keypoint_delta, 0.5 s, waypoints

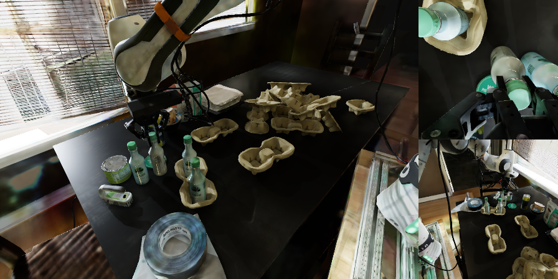R -194 386 537, 1 100 0, -82 1 -58, 25. Camera 540, -2 58 81, 100 4 0

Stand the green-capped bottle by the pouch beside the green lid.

R502520497479500486520500516
